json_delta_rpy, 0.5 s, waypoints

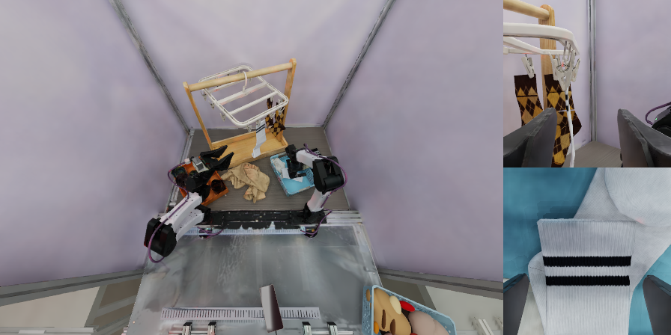R 305 -242 29, 12 -27 -95, -99 -11 -10, 84. L 220 128 404, 47 -60 65, -79 -61 0, 43. Camera -188 4 950, 50 2 -86, -1 -100 -3

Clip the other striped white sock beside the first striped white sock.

{"right": {"position": {"x": -0.2, "y": -2.2, "z": -5.9}, "rotation": {"roll": -1.8, "pitch": 0.6, "yaw": 0.1}, "grip": 0.83}, "left": {"position": {"x": 0.2, "y": -0.1, "z": 0.0}, "grip": 0.50}}
